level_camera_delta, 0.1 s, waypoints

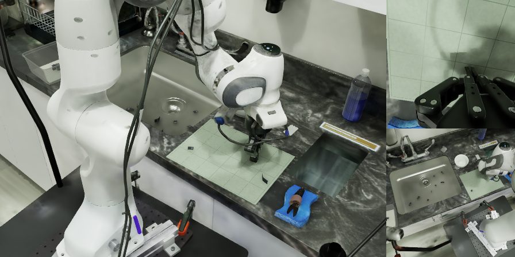R 182 814 871, 0 100 0, 45 0 89, 6. Camera 830, 1 63 78, 100 -1 0

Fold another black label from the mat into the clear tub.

R499482502500500500495
